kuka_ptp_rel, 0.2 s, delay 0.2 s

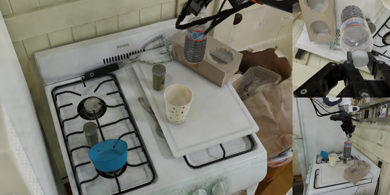R joints 2 -12 -9 -119 6 122 -24, 563 -49 390, 29 8 -95, -24 97 1, 28. Camera -99 554 1116, 52 -33 -79, -54 -84 0

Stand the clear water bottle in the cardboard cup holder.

PTP_REL {A1 -0.76, A2 2.95, A3 -0.61, A4 3.16, A5 0.90, A6 -0.43, A7 -1.66}
GRIP(0.1)
